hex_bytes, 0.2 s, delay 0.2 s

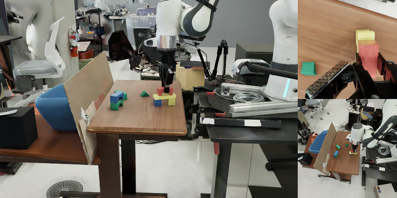R 68 358 1121, 0 100 1, 24 1 -97, 30. Camera 428, 0 34 94, 100 0 0

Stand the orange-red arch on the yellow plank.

80080080080080080061F
